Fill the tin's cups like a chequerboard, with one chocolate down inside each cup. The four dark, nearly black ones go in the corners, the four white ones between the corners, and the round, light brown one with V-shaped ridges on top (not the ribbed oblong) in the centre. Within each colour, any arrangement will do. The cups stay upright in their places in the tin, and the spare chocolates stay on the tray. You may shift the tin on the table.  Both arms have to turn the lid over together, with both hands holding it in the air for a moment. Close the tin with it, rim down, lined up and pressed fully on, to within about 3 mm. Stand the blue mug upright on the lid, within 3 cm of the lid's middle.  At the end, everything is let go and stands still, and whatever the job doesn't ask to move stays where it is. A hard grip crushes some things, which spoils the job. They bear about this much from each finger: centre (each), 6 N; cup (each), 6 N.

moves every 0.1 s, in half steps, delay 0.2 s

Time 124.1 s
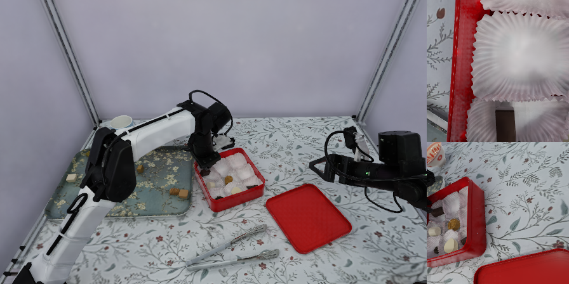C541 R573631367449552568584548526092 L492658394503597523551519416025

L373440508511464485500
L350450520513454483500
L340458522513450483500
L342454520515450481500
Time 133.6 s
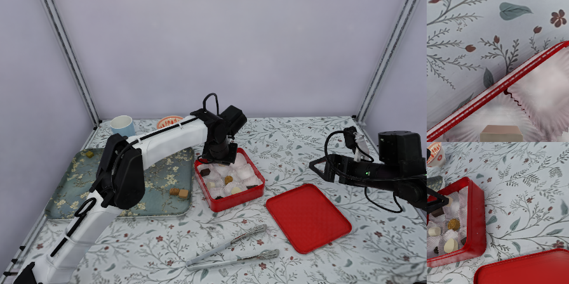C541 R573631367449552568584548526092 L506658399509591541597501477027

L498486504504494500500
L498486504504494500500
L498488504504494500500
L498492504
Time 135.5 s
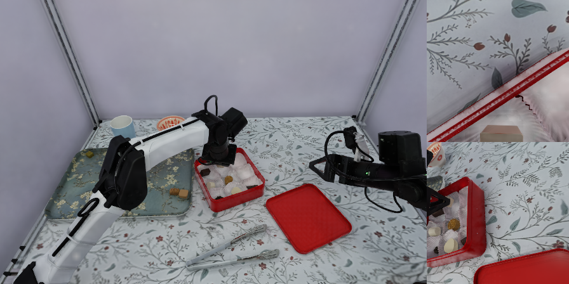C541 R573631367449552568584548526092 L505660399505591541598503480027

L500518498
L502508500500500500514
L502504500500500500506
L502504500
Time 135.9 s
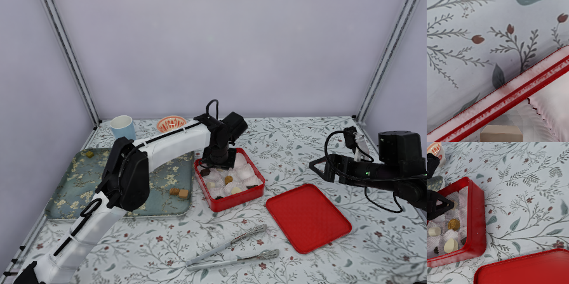C541 R573631367449552568584548526092 L504663399504592540598505480027

L502504500500500500495
hold
hold
hold
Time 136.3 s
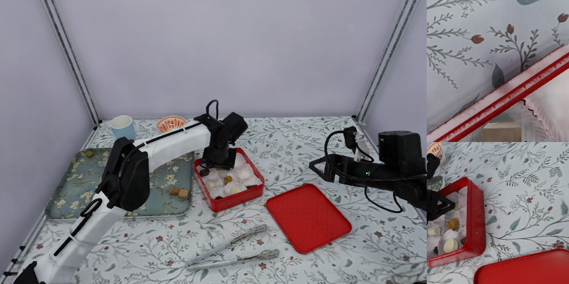C541 R573631367449552568584548526092 L504663399504592540598505480033

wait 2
L506472502504502496500
L508444505509502491500
L510416507513502487500
L512388507515502483500
L503362508519502481500
L495346508522504477500
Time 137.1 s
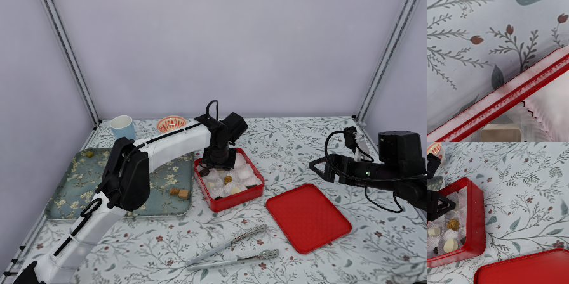C541 R573631367449552568584548526092 L504663399504591540598504480033

L457368509517512481500
L421398511513520487500
L381432518509530491500
L356450533509534491500
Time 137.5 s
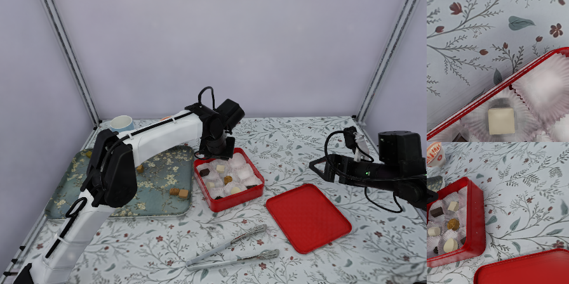C541 R573631367449552568584548526092 L504650399509589545598500480033

L345456534509540491506
L354454531511546491506
L364452525511552491507
L366456519511556491500
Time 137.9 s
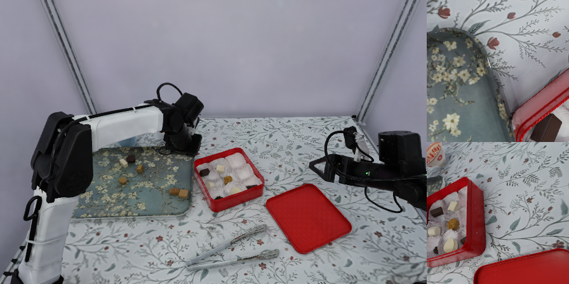C541 R573631367449552568584548526092 L479648400511590542596501472034

L363462515510558493500
L359468511508558495500
L359470507508558495505
L362472501506558494505
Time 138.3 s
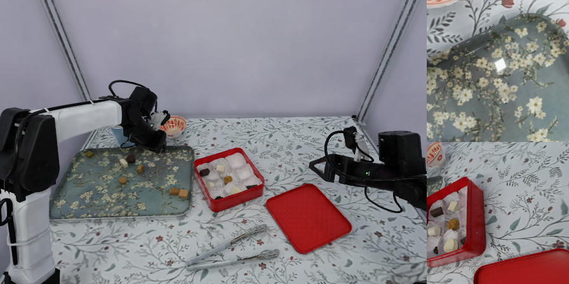C541 R573631367449552568584548526092 L450647406519590538590500456041

L376480490504556496500
L393484487504554494500
L433496490504546494500
L462516492503540492500
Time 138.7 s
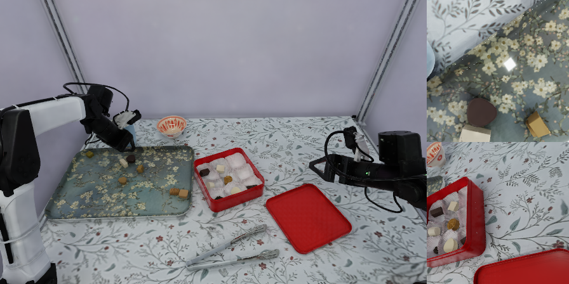C541 R573631367449552568584548526092 L424647408524590535581501441045

L493534488501530492500
L509540489501524490500
L517526489501518490500
L515514491503512490500
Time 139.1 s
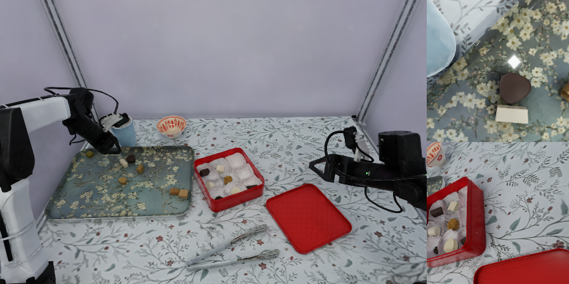C541 R573631367449552568584548526092 L415649409528591532573502431045

L514506493503510490500
L514502493503510488500
L514500493501508488500
L513500491501508490500
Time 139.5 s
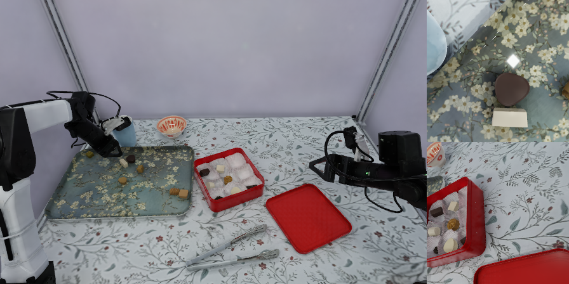C541 R573631367449552568584548526092 L415652408529591531571502429045

L510500493501506490500
L507500492500504494500
L502496498
L498492502
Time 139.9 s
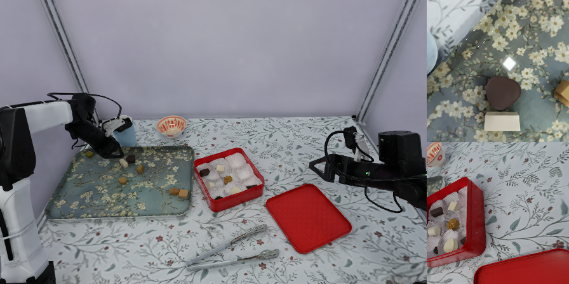C541 R573631367449552568584548526092 L417653407532590530569500427045

L498492502
L498494502
L498494502
L498494502
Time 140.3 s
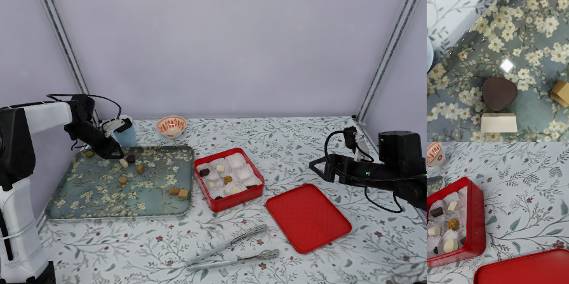C541 R573631367449552568584548526092 L417653407534589530568499427045

L498494502
L498494502
L498494502
L498494502
L498494502
L498494502
L498494502
L498494502
L498494502
L498494502
L498494502
L502514504
L503530508
L503538508
L504550504
L504560496
L504564494494500500500
L504560494492500499500
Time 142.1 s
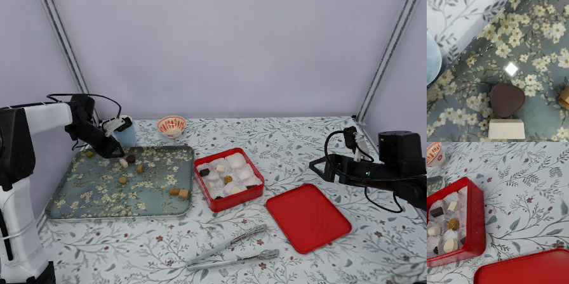C541 R573631367449552568584548526092 L417653409534588533568501427045

L505562492492500499500
L505564492490500499500
L505570490490500499500
L505572488488500499500
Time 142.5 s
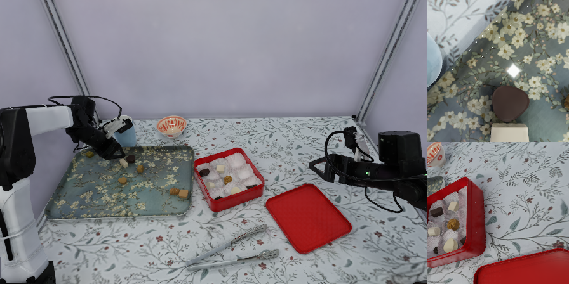C541 R573631367449552568584548526092 L417655410534587535568503427045

L505568488488500499500
L505560488488500499500
L505554488490500499500
L505552486490500499500
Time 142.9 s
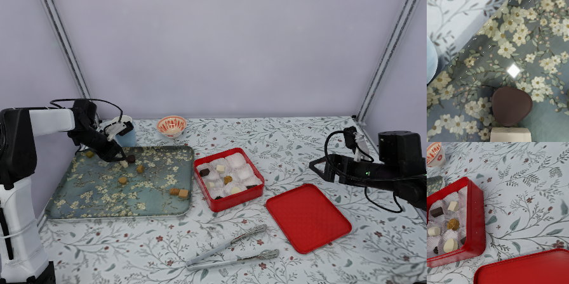C541 R573631367449552568584548526092 L417658410534587535568503427045

L505552484488500499500
L505550484488500499495
L505544486490500499495
L505530490492500499495
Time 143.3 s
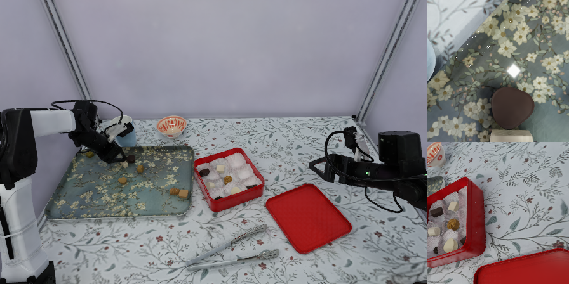C541 R573631367449552568584548526092 L417660410534588534568502427045

L502516494496500502495
L500516494496500502495
L498516496496500502495
L496514496496498504495
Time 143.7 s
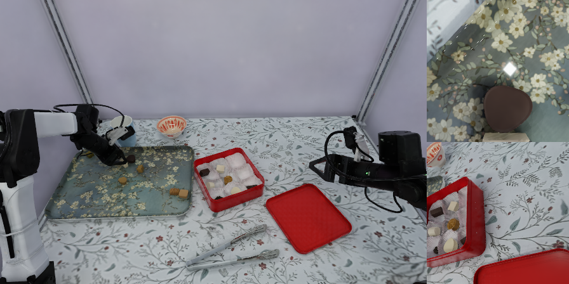C541 R573631367449552568584548526092 L417662409535588532568500427038

L496514498496498504495
L494514498498498504495
L494514500498498504495
L494514500498498504495
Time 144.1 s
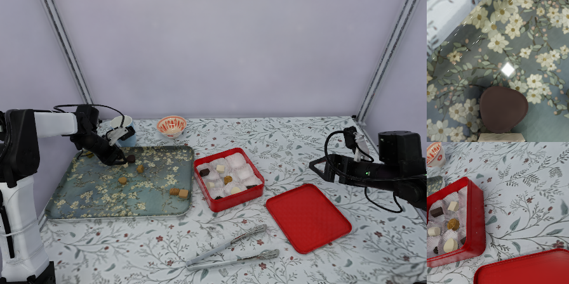C541 R573631367449552568584548526092 L418662408536588532568499426033

L494514500498498504495
L494516498498500506508
L494516496496500506495
L494516494496500506495
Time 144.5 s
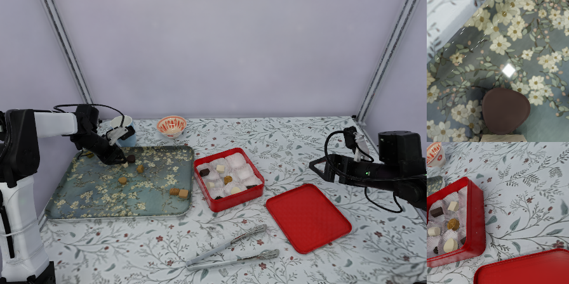C541 R573631367449552568584548526092 L418662409536587533568499427028

L492514493496500504495
L495514492494500504500
L495514492494500504500
L497514492494500504500
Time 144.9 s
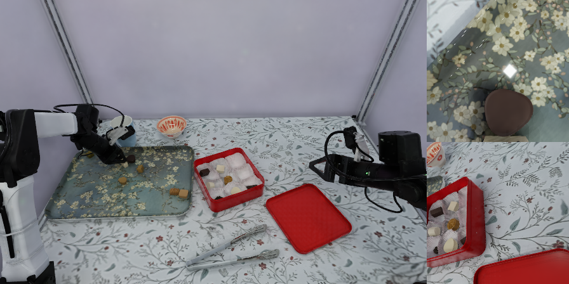C541 R573631367449552568584548526092 L418662409536587533568500427023

L497514492494500504500
L495488488494500504515
L491462483494498504515
L491450479492498501520
L496440476490500499510
L499442478492500499506
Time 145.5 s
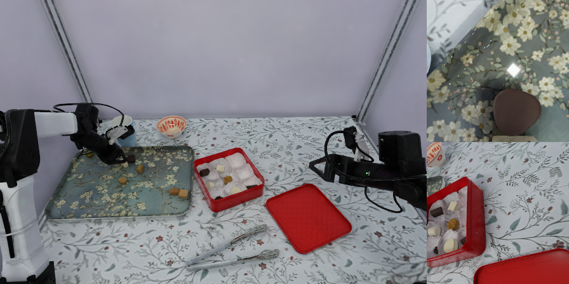C541 R573631367449552568584548526092 L417662410534588534568502427039

L503440490
L504436506508502497500
L505436512512502497500
L505434516512502497500
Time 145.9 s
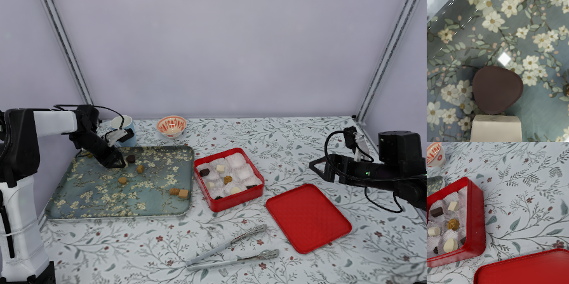C541 R573631367449552568584548526092 L416663405532591526569496428047

L505434516514502497500
L505436516514502497500
L505448510512502497500
L506470506506502496500
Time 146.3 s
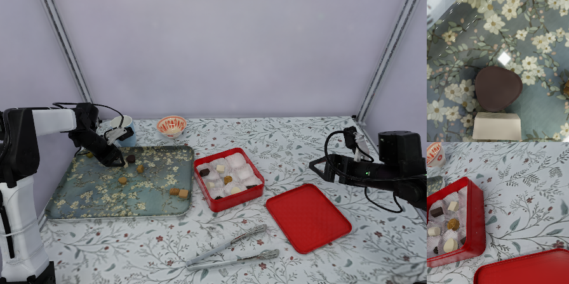C541 R573631367449552568584548526092 L416660406532591527569497428047

L506494500
L506508496
L504512496
L502512498
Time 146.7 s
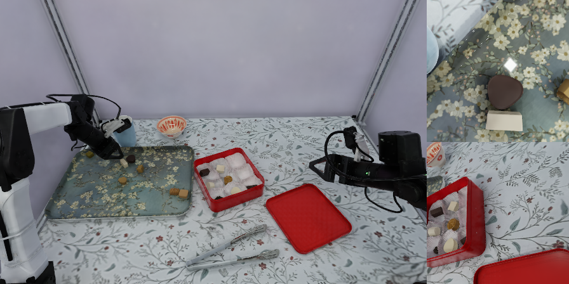C541 R573631367449552568584548526092 L416653407532589531569501427047

L500512498
L500512498
L500512498
L498512498
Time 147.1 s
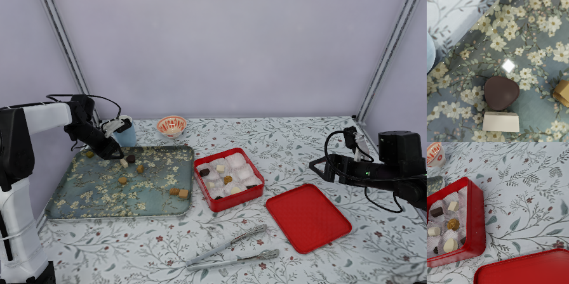C541 R573631367449552568584548526092 L417653407534589531568500427047

L498512498
L498512498
L498510498
L498508500
L498504500
hold
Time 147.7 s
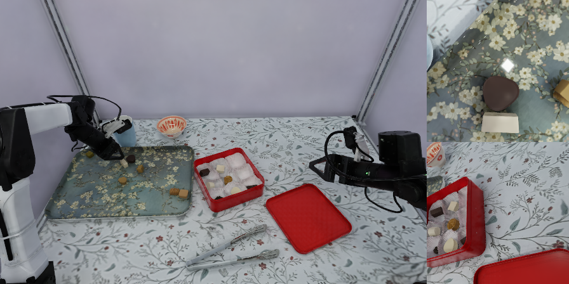C541 R573631367449552568584548526092 L417654407534589530568499427047

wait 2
L502520504500502500500
L506534506500506500500
L507542508502506500500
L508542507
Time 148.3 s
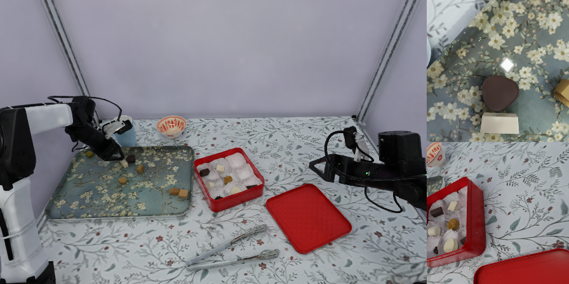C541 R573631367449552568584548526092 L417655407534589530568499427047

L508534505
L506528504
L508522507
L508520505
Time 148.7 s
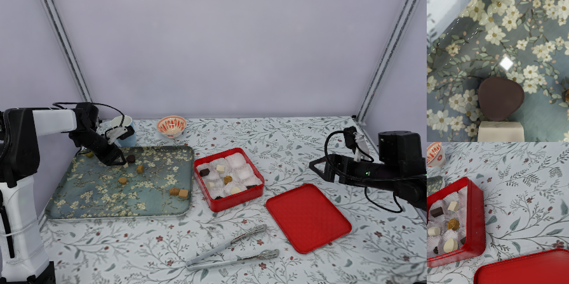C541 R573631367449552568584548526092 L417661407534590528567498426047

L508520503
L506522500
L506524500
L506522500
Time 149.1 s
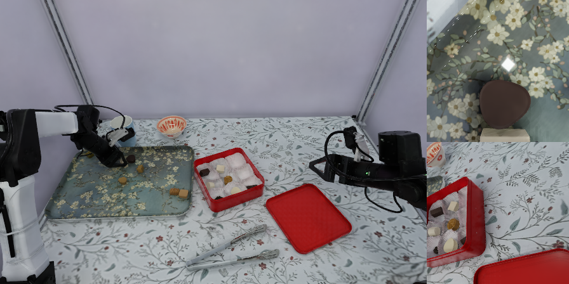C541 R573631367449552568584548526092 L417663408534589529567499426047

L506516500
L506510500
L506506500
L506506498
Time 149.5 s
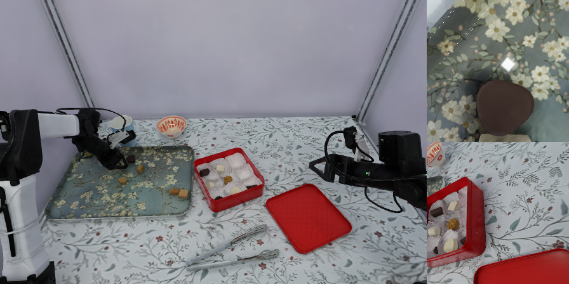C541 R573631367449552568584548526092 L417666408534589529567499425047

L506506498500502498495
L506506498500502498495
L506502500500502500495
L504500500500502500495
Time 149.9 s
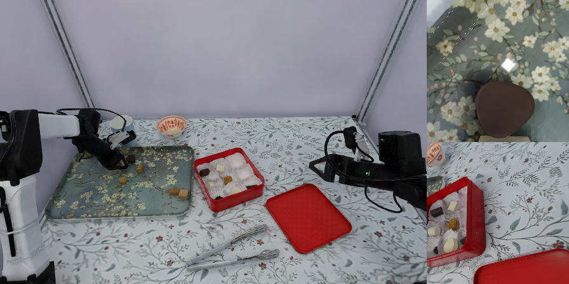C541 R573631367449552568584548526092 L417666408534589530566499425044

L502500498500500500495
L500500498500500500495
L500500498500500500495
L500498500500500500495
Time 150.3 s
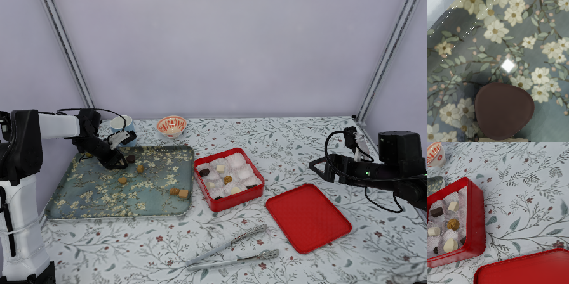C541 R573631367449552568584548526092 L417667408535589530566499425037

L500498502500500500495
L500498502500500500495
L500498502500500500495
L500498502500500500509
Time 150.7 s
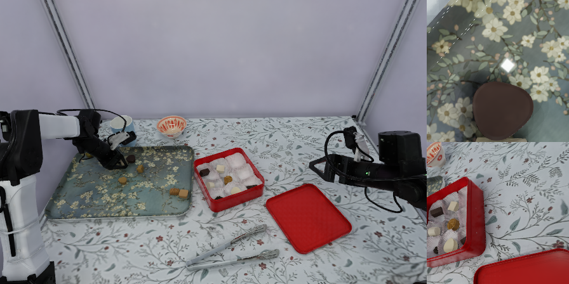C541 R573631367449552568584548526092 L417667408535589529566499425034

hold
hold
hold
L502460502
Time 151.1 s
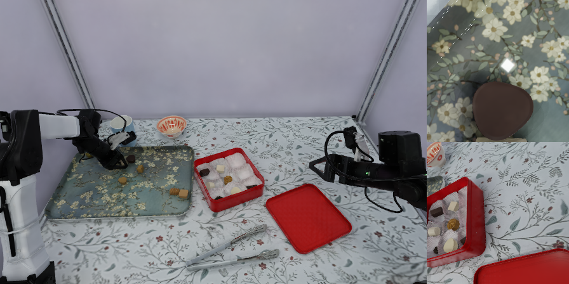C541 R573631367449552568584548526092 L417667408535589529566499425034

L502424502
L514392503
L524368502
L559380488504496498500
L592394478506494496500
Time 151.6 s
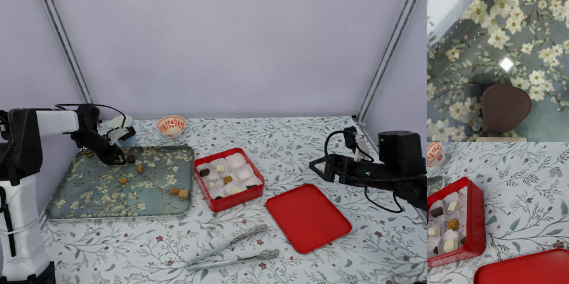C541 R573631367449552568584548526092 L417661409535589528566498425034

L628424468506490496500
L645450465504486496500
L649472465504482496500
L646474477508476497500
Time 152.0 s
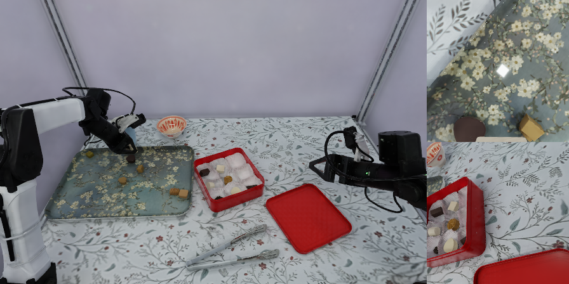C541 R573631367449552568584548526092 L433649407538588529564498423034

L641468487514474495500
L641458493518472493500
L640454497518472493500
L642454497518470493500
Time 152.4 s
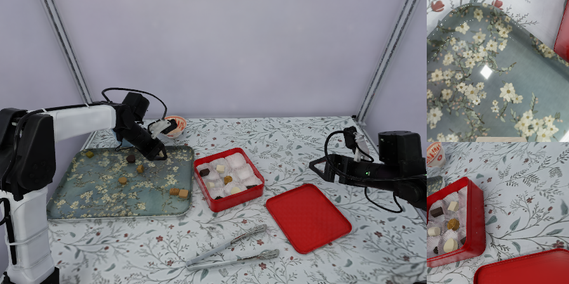C541 R573631367449552568584548526092 L460650399539588528564496424034

L644454503519470491500
L650458512521470491500
L650470510517470491500
L646476507515470491500
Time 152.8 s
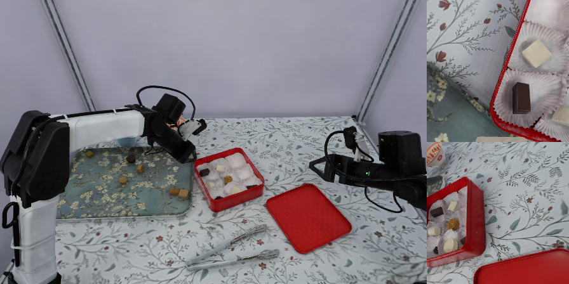C541 R573631367449552568584548526092 L485646394540585533567498426034

L638476505515472491500
L626474504514472493500
L594490506510474499500
L566506508506476502500
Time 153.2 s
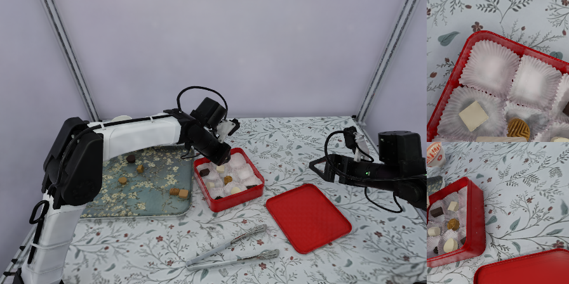C541 R573631367449552568584548526092 L511645391542582539570498429034

L527528512501478508500
L505542512499480510500
L495544518499482512500
L497538516499486510500
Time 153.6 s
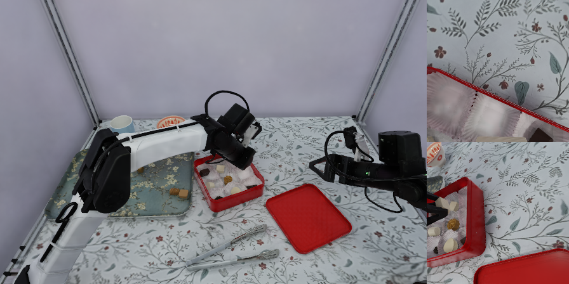C541 R573631367449552568584548526092 L525648389541582541573498432034

L503528518501488508500
L503522516504488506500
L501508514506488504500
L497496514506488502500
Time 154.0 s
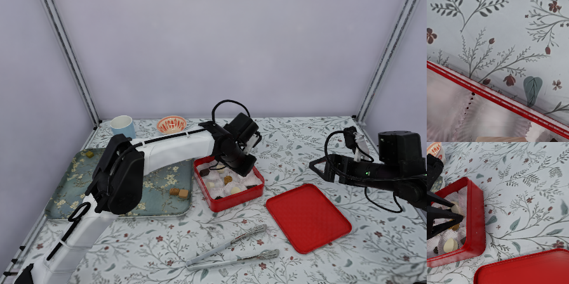C541 R573631367449552568584548526092 L525657390535585538575499433034

L497484514508490503500
L499478514508490501500
L499480514508490501500
L497486512508490501500
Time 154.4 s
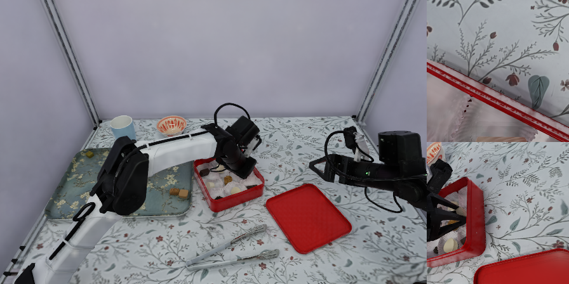C541 R573631367449552568584548526092 L525660391533586538575500434034

L497488510506492500500
L497492508506494500500
L500492504
L502492504
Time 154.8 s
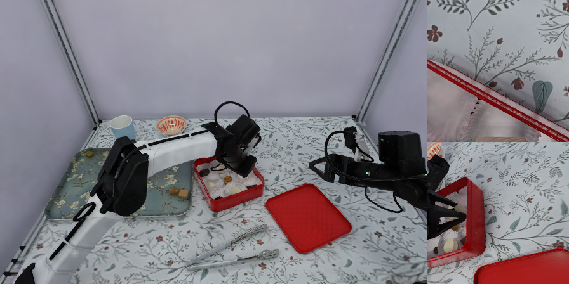C541 R573631367449552568584548526092 L524659392532586541577501437034

L502494502
L504494502
L504494500
L504494500
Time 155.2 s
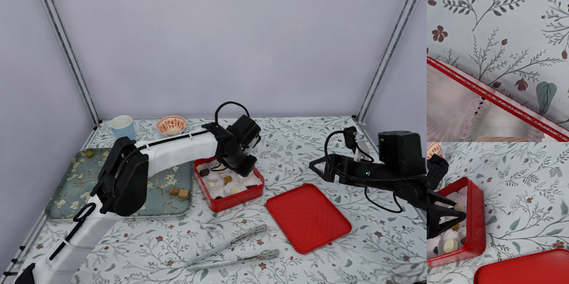C541 R573631367449552568584548526092 L524659392530585542578503438034

L504494502
L504494500
L502496500
L502496500
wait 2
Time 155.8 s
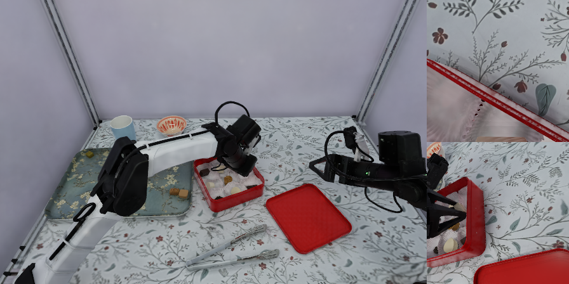C541 R573631367449552568584548526092 L524658392531585543578503438034

hold
L498506498498502502500
L496512498
L494520496496502504500
L492528495496502504500
L490536495494502506500
L488542495493502508500
L490536495494502506500
L490534495494502506500
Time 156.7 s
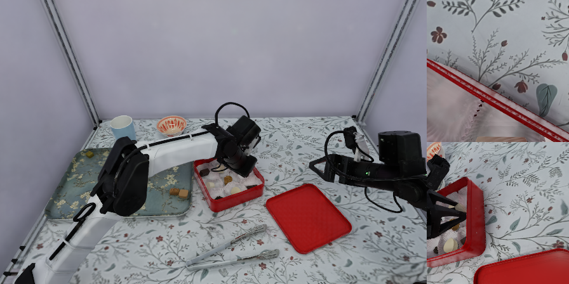C541 R573631367449552568584548526092 L524659392531585543578503438034

L490534495494502506514
L490534495494502506506
L490534495494502506500
L492534495494502506495
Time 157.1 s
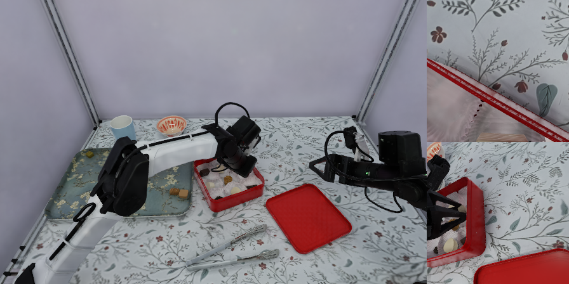C541 R573631367449552568584548526092 L524659392531585543578503438038

L492532495496502506500
L494530496496502506500
L496522496
L498510498
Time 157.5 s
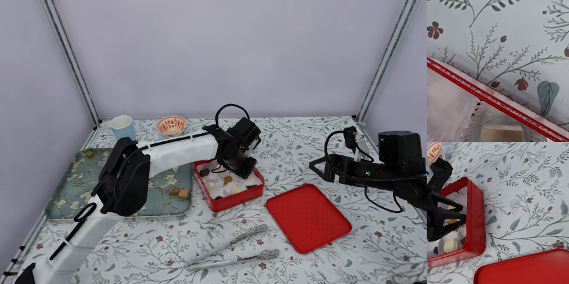C541 R573631367449552568584548526092 L524661392530586541578503438040

hold
L502474500502500496500
L506448502507500492500
L508416505509500489500
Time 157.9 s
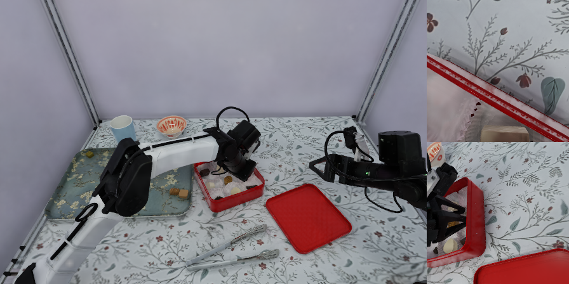C541 R573631367449552568584548526092 L524663391529587541578503437040

L508386505513500485500
L497366508515500481500
L485346511518498477500
L443362518515496481500
L408386530515492483500
L367418546511490487500
